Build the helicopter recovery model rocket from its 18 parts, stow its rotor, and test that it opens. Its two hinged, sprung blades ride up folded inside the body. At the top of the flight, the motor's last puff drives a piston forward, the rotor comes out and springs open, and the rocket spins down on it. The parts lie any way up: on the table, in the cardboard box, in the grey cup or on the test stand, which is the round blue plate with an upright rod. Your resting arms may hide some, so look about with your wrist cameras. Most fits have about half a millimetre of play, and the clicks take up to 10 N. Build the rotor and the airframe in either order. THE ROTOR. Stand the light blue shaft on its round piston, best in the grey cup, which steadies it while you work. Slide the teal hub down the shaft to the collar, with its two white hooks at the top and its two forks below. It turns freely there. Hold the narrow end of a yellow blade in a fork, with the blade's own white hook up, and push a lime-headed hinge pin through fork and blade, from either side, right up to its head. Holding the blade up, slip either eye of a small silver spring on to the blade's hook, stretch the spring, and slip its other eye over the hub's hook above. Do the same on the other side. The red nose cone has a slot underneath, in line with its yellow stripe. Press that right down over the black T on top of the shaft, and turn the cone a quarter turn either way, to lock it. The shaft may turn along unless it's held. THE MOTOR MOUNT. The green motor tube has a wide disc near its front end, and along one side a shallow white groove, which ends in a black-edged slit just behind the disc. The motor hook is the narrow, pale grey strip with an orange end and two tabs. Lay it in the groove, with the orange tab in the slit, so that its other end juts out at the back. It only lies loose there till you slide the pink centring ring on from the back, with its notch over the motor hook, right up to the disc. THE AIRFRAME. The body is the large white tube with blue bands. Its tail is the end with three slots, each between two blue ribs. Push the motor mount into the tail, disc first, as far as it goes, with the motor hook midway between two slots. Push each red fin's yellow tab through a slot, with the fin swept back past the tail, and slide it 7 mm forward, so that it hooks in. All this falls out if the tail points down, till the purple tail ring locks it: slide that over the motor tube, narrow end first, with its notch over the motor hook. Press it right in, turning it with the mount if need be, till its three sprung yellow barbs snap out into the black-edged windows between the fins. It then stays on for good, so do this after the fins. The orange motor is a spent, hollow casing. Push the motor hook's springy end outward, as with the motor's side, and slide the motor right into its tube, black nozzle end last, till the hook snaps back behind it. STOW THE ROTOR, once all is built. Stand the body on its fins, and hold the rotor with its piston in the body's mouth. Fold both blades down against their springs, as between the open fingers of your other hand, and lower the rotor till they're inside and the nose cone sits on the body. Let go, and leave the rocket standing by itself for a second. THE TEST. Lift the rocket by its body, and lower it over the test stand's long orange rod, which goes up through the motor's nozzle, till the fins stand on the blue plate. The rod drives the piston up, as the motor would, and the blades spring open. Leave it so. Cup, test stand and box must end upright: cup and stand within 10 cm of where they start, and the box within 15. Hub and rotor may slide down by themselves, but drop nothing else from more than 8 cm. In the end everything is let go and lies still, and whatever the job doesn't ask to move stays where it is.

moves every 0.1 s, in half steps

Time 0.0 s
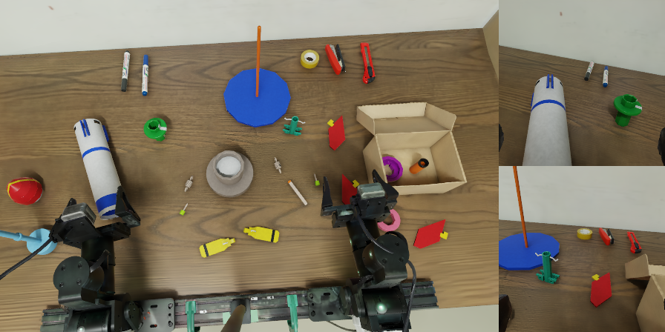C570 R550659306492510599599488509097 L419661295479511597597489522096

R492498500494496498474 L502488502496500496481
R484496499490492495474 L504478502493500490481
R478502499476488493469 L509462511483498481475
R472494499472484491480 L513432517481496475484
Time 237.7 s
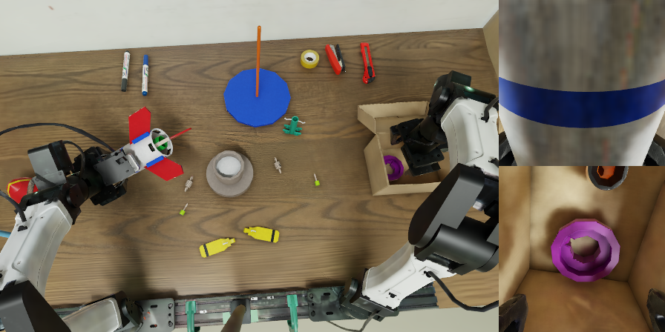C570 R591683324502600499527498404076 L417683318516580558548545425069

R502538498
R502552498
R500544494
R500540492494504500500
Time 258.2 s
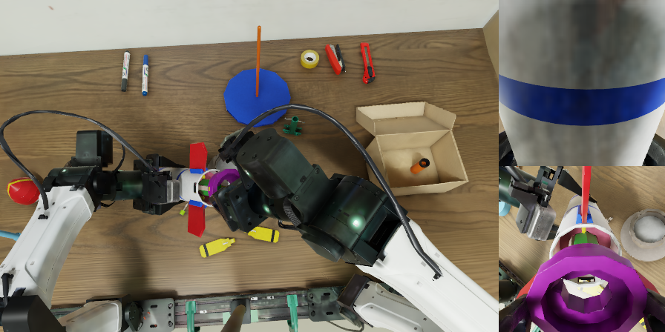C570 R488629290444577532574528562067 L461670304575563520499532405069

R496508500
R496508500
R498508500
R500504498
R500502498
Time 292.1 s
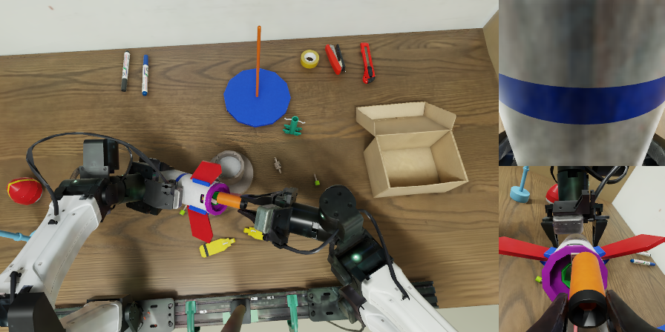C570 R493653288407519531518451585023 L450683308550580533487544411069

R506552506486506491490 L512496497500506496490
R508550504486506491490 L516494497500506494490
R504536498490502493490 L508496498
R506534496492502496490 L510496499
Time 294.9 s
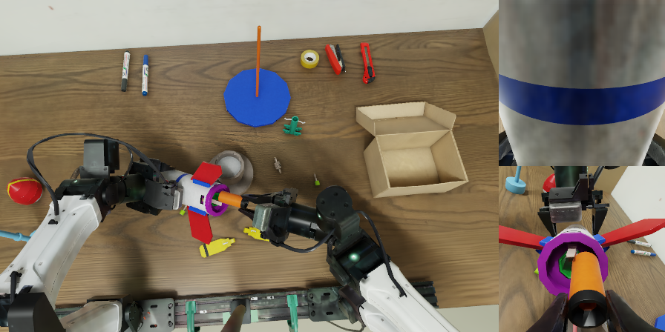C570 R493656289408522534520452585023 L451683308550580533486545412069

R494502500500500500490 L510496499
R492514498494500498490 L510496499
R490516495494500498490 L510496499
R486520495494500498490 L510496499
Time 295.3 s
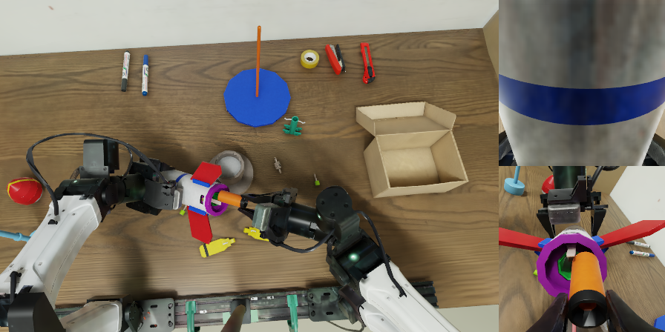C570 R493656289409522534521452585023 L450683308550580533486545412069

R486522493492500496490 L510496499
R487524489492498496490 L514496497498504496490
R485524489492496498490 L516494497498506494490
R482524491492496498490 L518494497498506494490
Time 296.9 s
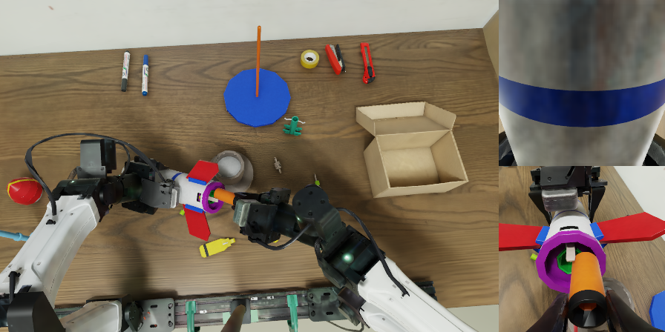C570 R490657291418538542522453585023 L447684309544583534487544411069

R474494495496500492490 L540486492499512482490
R476498493496500492490 L542484492499512480490
R481504489496498494490 L545484490499514480490
R483508487494496494490 L547484490499514480490
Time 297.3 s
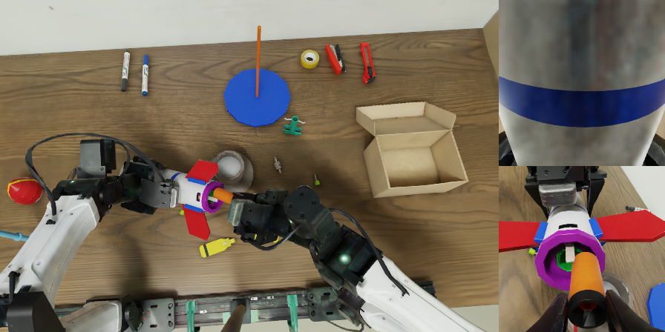C570 R489657291421542545522452585023 L446684309542584535487543411069

R485510485494494496490 L547484490499514480490
R485510487494494496490 L547484490499514478490
R485510487494492498490 L547484490499514478490
R485510487494492498490 L547482490499514478490
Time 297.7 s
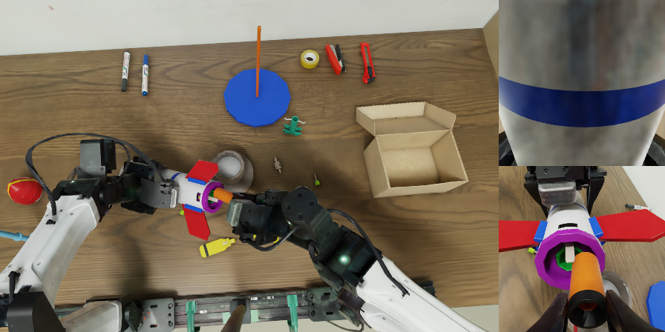C570 R489657291422543545522452585023 L446684309542584535487543411069

R485510487494492498490 L547484490499514478490
R485510487494492498490 L547484490499514478490
R485510487494492498490 L547484490499514478490
R485510487494492498490 L547484490499514478490
R485510487494492498490 L547484490499514478490
R501512490498494500490 L547484490499514478490
R516514493502496502490 L547484490499514478490
R516518493 L547484490499514478490
R513524489500492502490 L543484490499514480490
R509528486498488502490 L534488494499510484490
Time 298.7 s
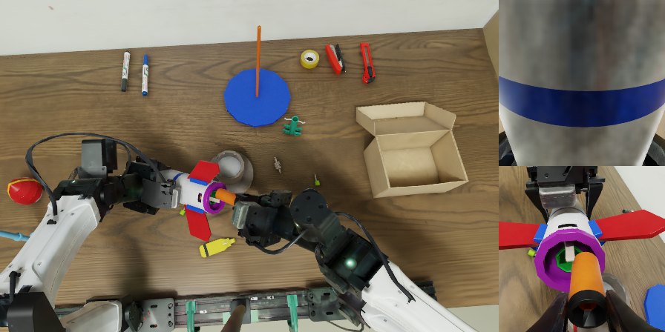C570 R491656290420539545523451584023 L448684309546582534487544411069

R509532482496486504490 L530488494499510486490
R511534479496484504490 L528490493499510488490
R511534479496484504490 L526490495499508488490
R511536479496482504490 L522490495501508490490
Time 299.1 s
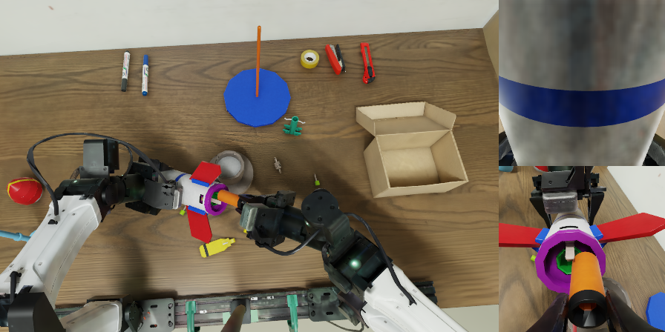C570 R492656289415533541522451584023 L450683308549581533486544411069

R513538481496484506490 L518492497499506490490
R513540481498484506490 L516492497498504492490
R513540485496486506490 L512494499500504494490
R513540489496486506490 L508494500
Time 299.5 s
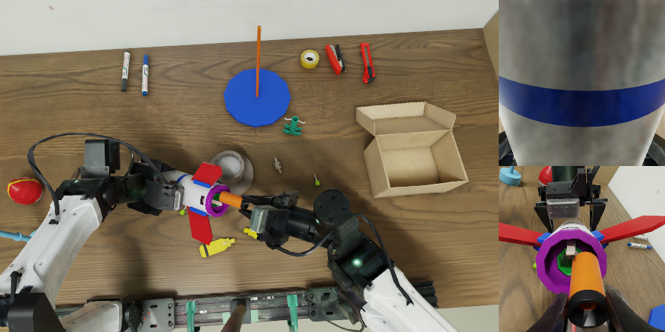C570 R494656288411525537521451584023 L452683308552580532486545412069

R507534490494490504490 L506496500
R502528492490494501490
R500516494494496500490 L486504507500494506490
R500516494494496500490 L486504507500494506490
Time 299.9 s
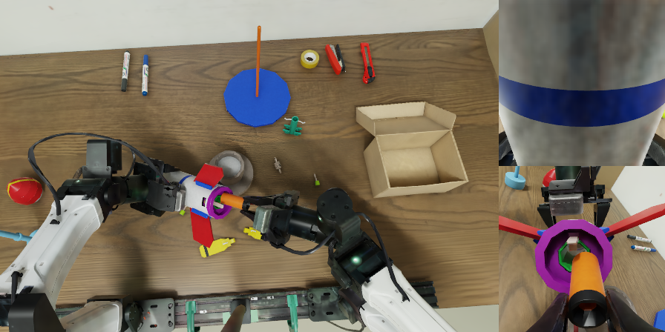C570 R494657288409524535520452585023 L454682307555578530485545412069

R500516494494496500490 L486502507500496506490
R500516494494496500490 L486504507500496506490
R500516492494496500490 L488502507502496506490
R500514494 L489502509502496504490
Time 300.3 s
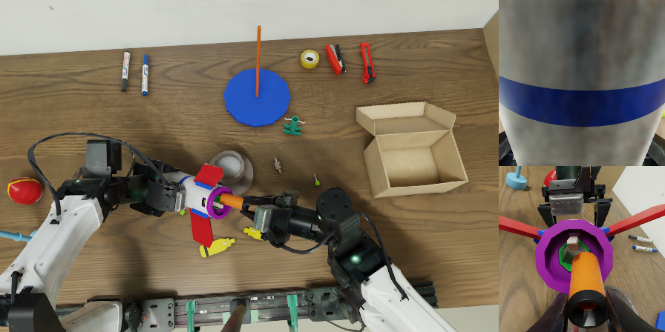C570 R494657288409524534520453586023 L454682307555578530485544412069

R502514492 L490502507
R502512494 L492500508
R502508498 L494500506
L494500506
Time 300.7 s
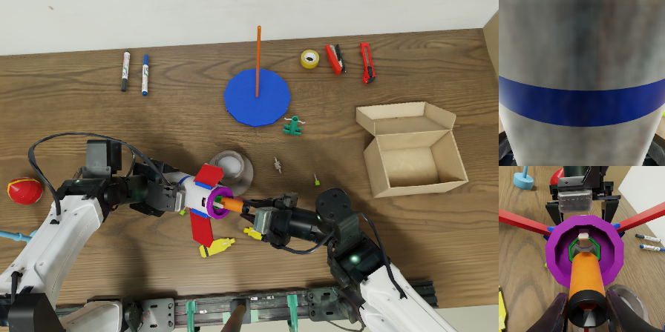C570 R494659287409525532518455587023 L454682307555578530485544411069

L496500506
L496500506
L496500506
L496502504
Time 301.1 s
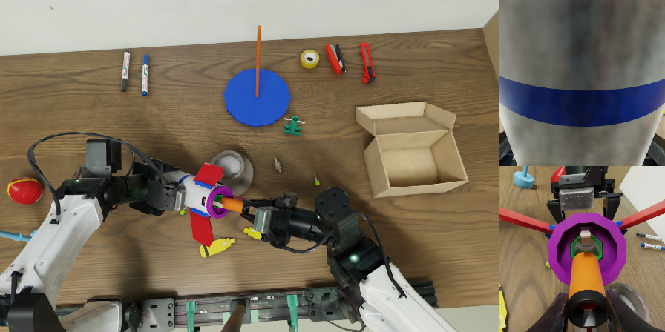C570 R494660287409526531518455588023 L453682308554578531485545412069

L496502502
L496502500
hold
R496480500506504498490
R492460496510504499490
R496464498508504498490
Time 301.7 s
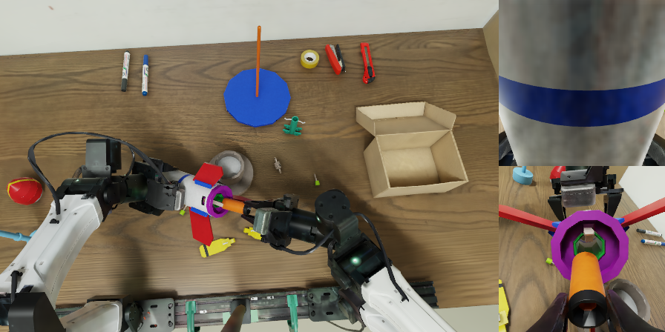C570 R495660287410528533518456588023 L453682308553579531485545412069

R496468502506504498490
R496478502504504498490
R496478500504502500490
R496478500
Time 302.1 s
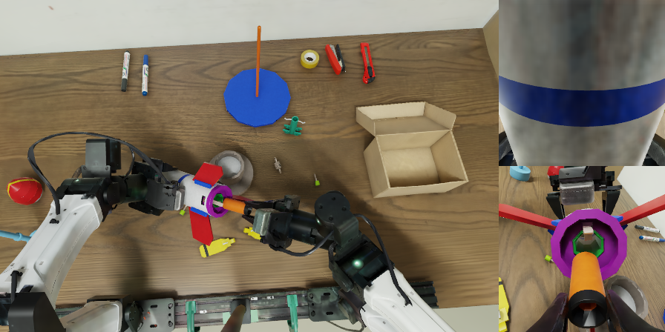C570 R495660287411529535519455587023 L453682308553579531485544412069

R496478500
R494480502
R494480502
R494480500
R494480502
R494480502
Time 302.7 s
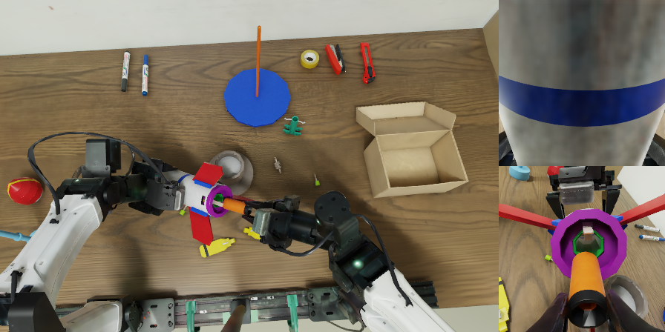C570 R495660287411530535520455587023 L453682308553579531485544412069

R496480502
R496484500
R498490498
R498494500
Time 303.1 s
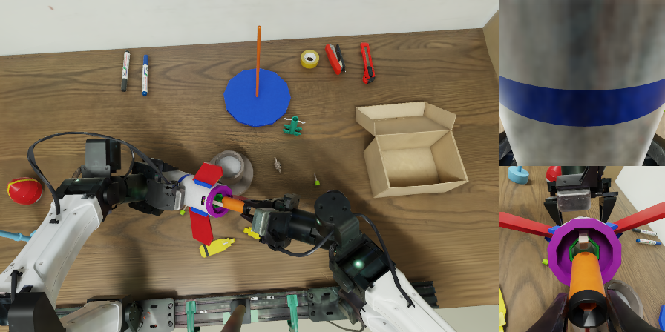C570 R494658287411528535520454587023 L453682308553579531485545412069

hold
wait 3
R498500500498500500490
R496498502496500502490
R492498502
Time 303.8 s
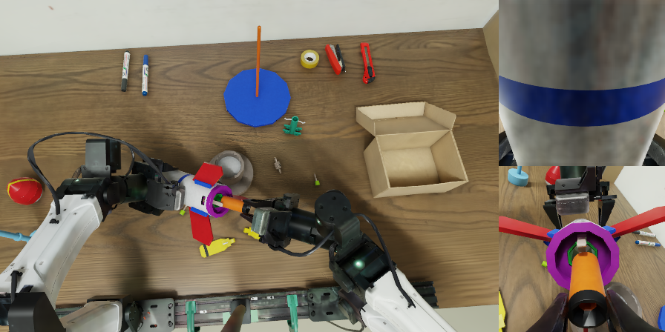C570 R494657287411528535520455587023 L453682308554579531485545412069

R490500501
R488496499
R486492499
R488492501
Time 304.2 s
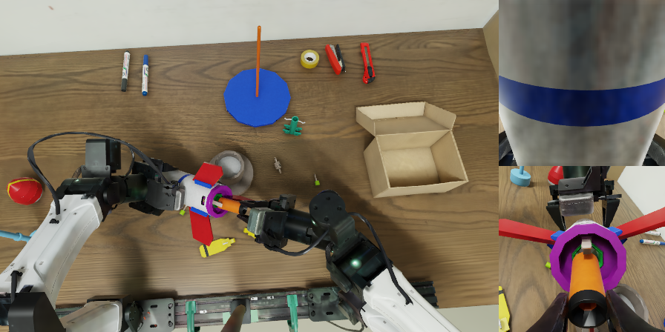C570 R492658286411529534519456588023 L453682308554578531485545412069

R488490503500500502490
R488496503
R488500503
R492504504502498498490
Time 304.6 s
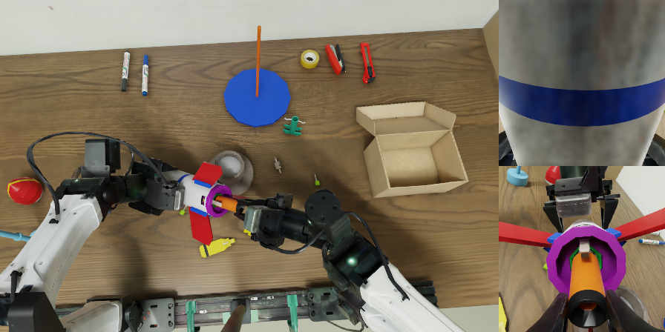C570 R491658287411529535520456588023 L453682308554578531486545412069

R496508502502498494490
R496508502502498492490
R498508502503500490490
R498508500503502488490
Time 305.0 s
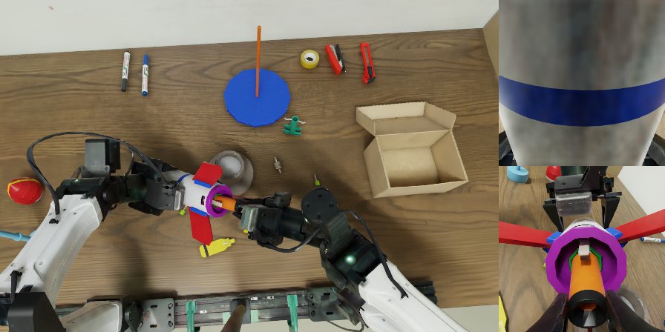C570 R490658288412532535519456588023 L453682308554579531486545412069

R498506500503504486490
R496504500501506486490
R496504500499506486490
R496504502497506488490
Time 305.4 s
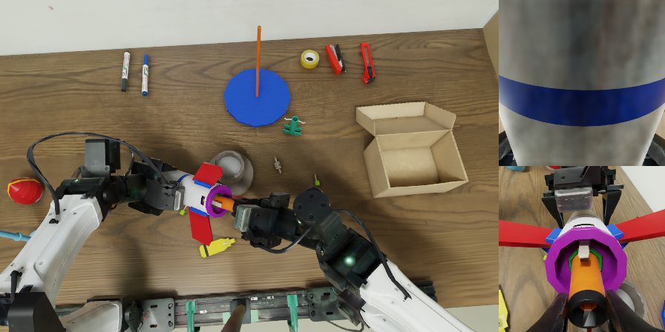C570 R490658287416539538519456588023 L452682308553579531485545412069

R496504502497506488490
R494506502497508488490
R492506502497508488490
R492504504499506488490
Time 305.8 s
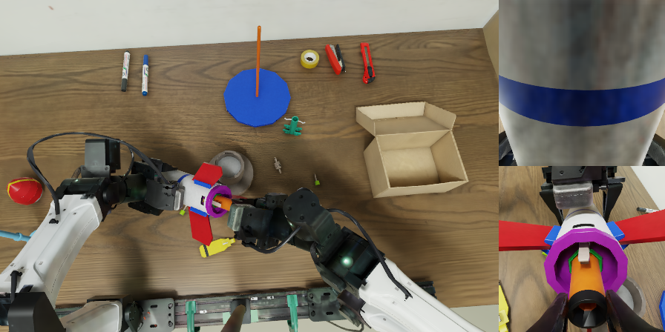C570 R488658288420544540519456588023 L452682308553579531485545412069

R492502504499506488490
R494498502501504490490
R496494502502504494490
R498496502
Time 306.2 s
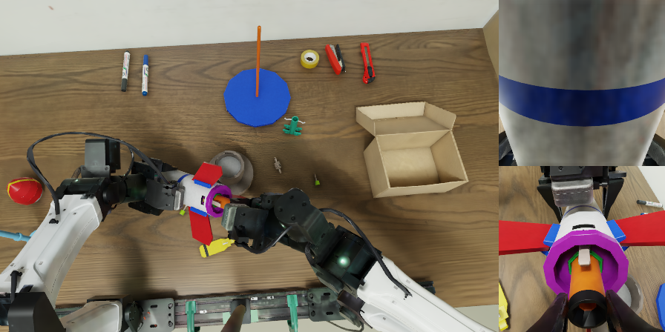C570 R488657288423548542519454587023 L452682308553579531486545412069

hold
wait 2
R498504500498498500490 L518490495500506492490
R498508502494496498490 L535482490503512482490
R494510506496494498490 L539478490503512480490
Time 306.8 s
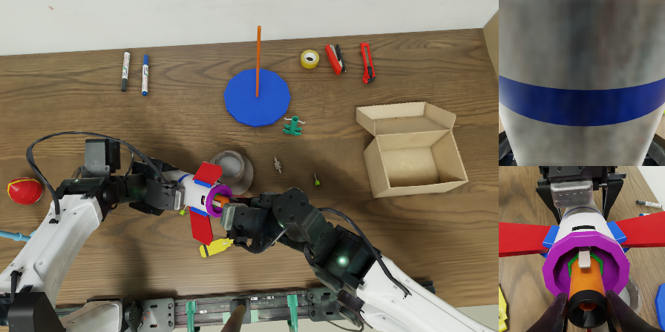C570 R487657288423548542519455587023 L454682308555577531486545412069

R492512508498494498490 L541478488503514480490
R494540498494496494490 L539478488503512482490
R497562490493498490490 L541474486503514480490
R497562490494502492490 L545472484503516478490
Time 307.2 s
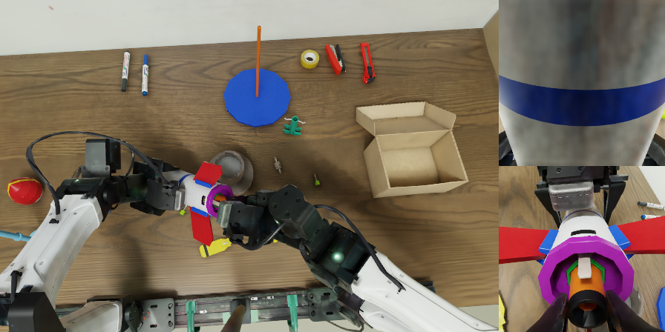C570 R485657289423548542518454587023 L454681308556577530486545412069

R499562490494502492490 L549470483503518476490
R498558492492502492490 L549468483503518474490
R496556494492500492490 L549468483501516474490
R494538504494496496490 L549468483501516474490
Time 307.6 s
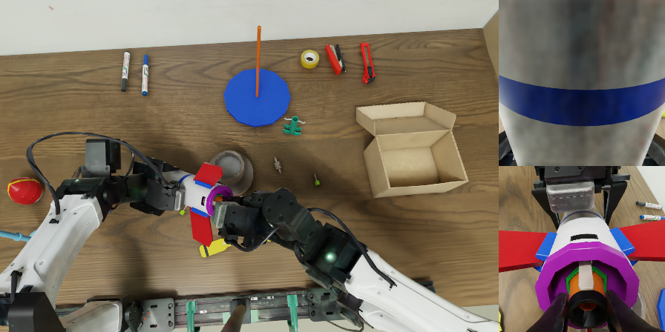C570 R483659289423548543519454586023 L454682308556577530485545412069

R491518512496494498490 L549468483501516474490
R493522510494492496490 L549468483501516474490
R492522506494490496490 L549468485501516474490
R490528499496494496490 L547470484503514476490
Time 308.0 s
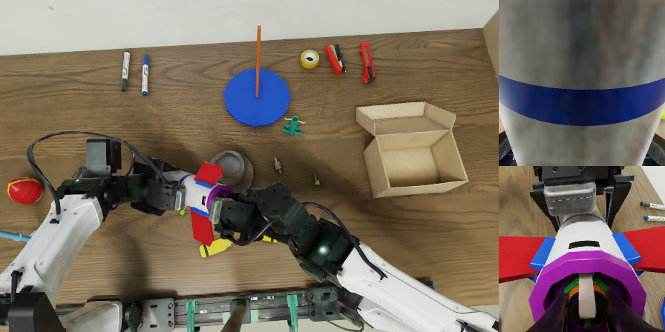C570 R482660291423549541518455587023 L454682307556577530486545412069

R488536493496498496490 L547468484503516476490
R492534494 L547468484503518474490
R494532494496500496490 L551466483503518474490
R498532492494500496490 L553468483503518474490
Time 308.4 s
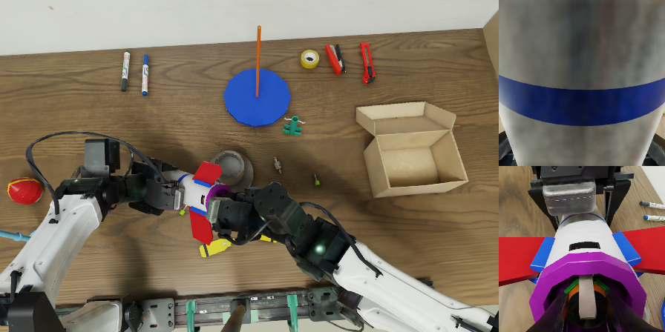C570 R481661291424549542518454587023 L453682308555578531487545411069

R498530492494500496490 L551470483503518474490
R500526494 L539478488503514480490
R500522496496500498490 L526486491503510488490
R500518496 L516492495502506494490
R500516498498500498490 L506498498502502498490
R500514498 L504500500
R502512498500500500490 L496504502502500502490
R502510498 L492506502500498506490
R502510498 L486508503500496508490
R502508500 L482512505501496510490
R502508500 L482510505501496510490
R502508500 L484510505499496510490
R502510500 L486510503500496508490
R502510498 L488508503502498506490
R500508498 L494506502
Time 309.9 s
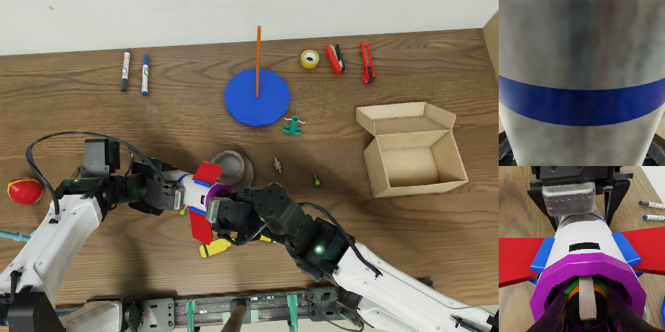C570 R481661291424549542519455587023 L453682308554578531487544411069

R500506498 L498504500502500502490
R500508498
R500506498 L498504500
R500506498 L498504500
R500506498 L498504500
R500506498 L498504500
R500506498 L498504500
R500506498 L498504498
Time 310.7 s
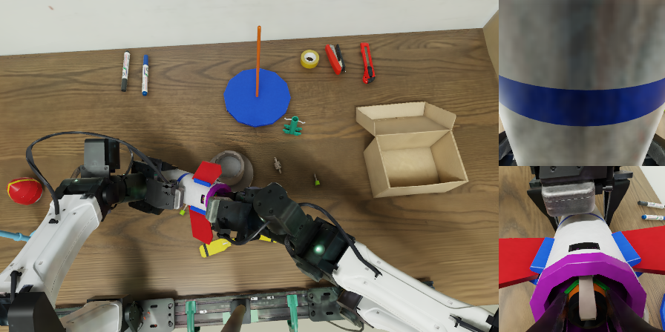C570 R481661292424549543519454587023 L453682308554578532487545412069

R500508496 L498504498
R500506496 L498504496
R500506496 L498504496
R500506496 L498504496
R500506496498498500514 L498504496
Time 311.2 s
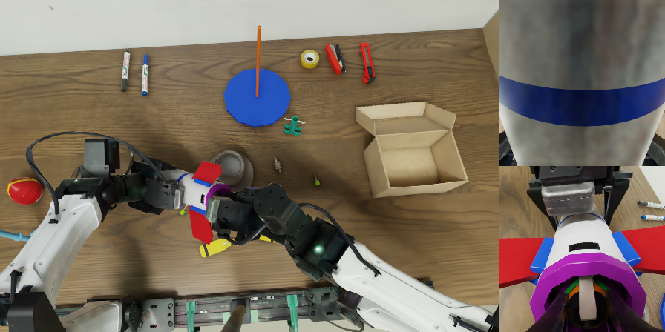C570 R481661292424548543520454587023 L453682308554578532487545412069

R500504496498498500506 L498504496
R500504496 L498504496
R502506498 L498504498
R504506500 L498502498
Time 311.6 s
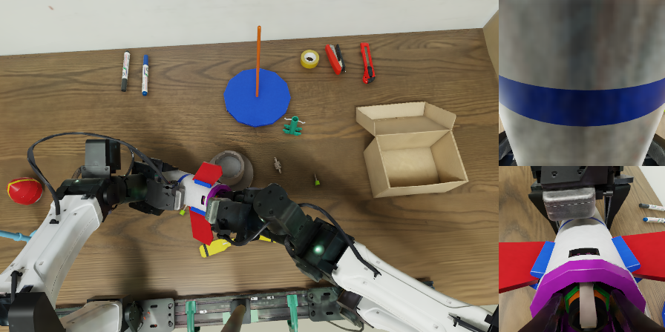C570 R480661291423548542519455587029 L453682308554578531486545412069

R504504500
R504504500
R516494509502504498500
R527484515504508498500
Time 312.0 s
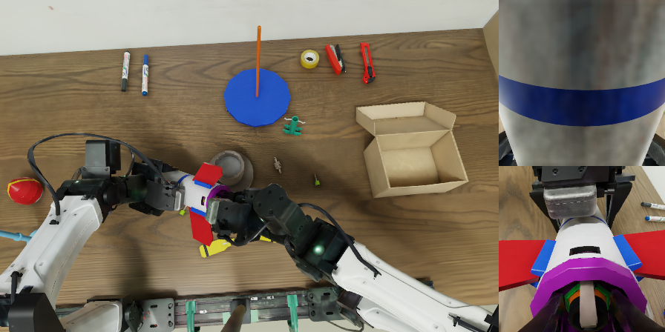C570 R481662291423549541518455588029 L453682308554578531486545412069

R530476508506506500500
R528466501508504502500
R524468495508500504500
R520472497506500502500
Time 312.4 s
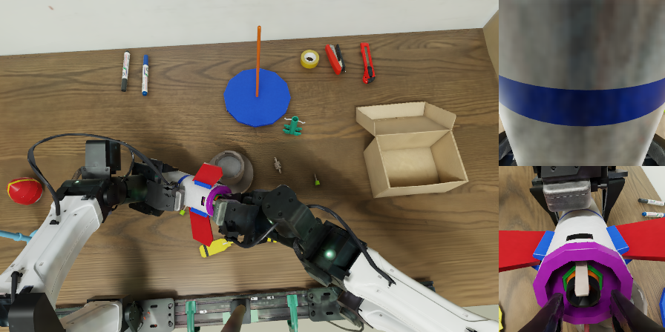C570 R484659290424549542519455587029 L453682308554578531486545412069

R518478497
R518482497
R518478499
R518480497504502500500
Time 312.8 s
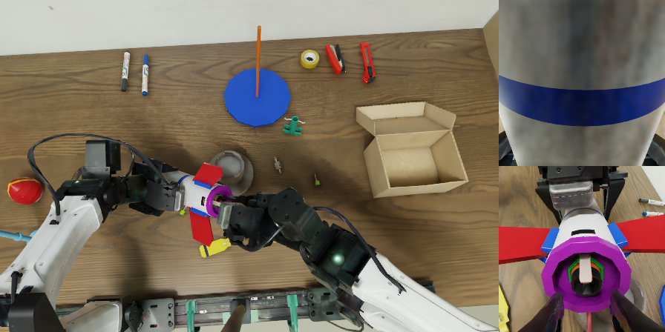C570 R486658288424550541519456588029 L453682308554578531486545412069

R514484501
R510484505
R506480508506502502500
R506480508508502502500
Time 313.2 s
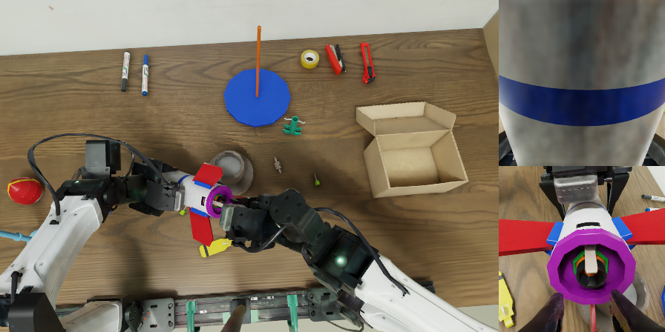C570 R487658287424551541518457588029 L453682308554578531486545412069

R506480508508502502500
R506480508508502502500
R504484508506502502500
R502488506
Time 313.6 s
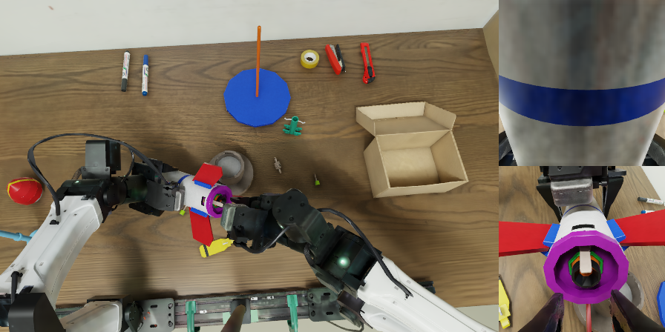C570 R488657287424550542519455587029 L453682308554578531486545412069

R500492504
R500492504
R500492504
R500492504
R500492504
R500492504
R500494502
R498494502
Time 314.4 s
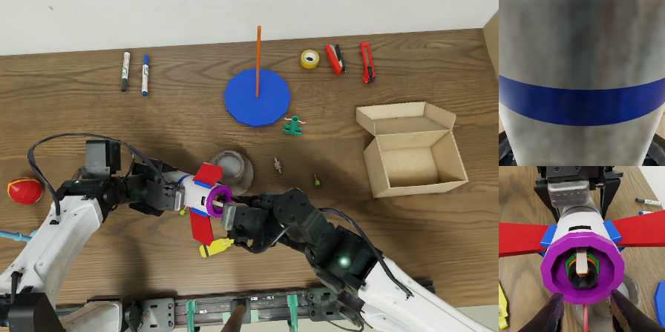C570 R488656288424549543519454587029 L453682308554578531486545412069

hold
hold
hold
hold
hold
